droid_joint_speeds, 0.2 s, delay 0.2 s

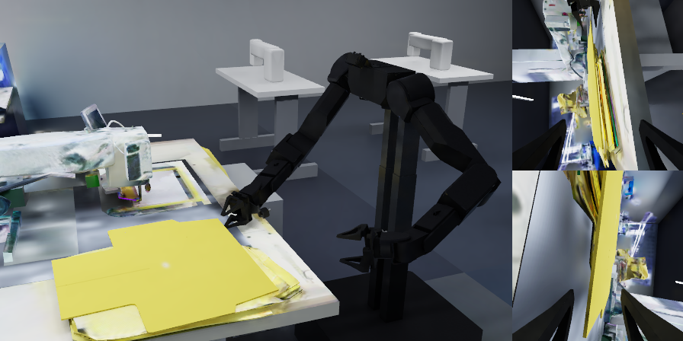R joints -41 -6 53 -45 59 1 9, 724 126 42, 83 51 -24, 20 13 97, 47. L joints -12 -53 -3 71 -39 19 50, 481 461 64, 78 -60 -16, -14 9 -99, 73. Torso joints 60. Base. Camera 1186 1702 811, -32 -88 -34, -94 34 0

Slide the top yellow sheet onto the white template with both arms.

[-0.16, -0.03, 0.19, 0.23, -0.25, -0.15, 0.00, 0.52, 0.00, 0.00, 0.00, 0.00, 0.00, 0.00, 0.00, 0.26, 0.000, 0.000, 0.000, 0.00]
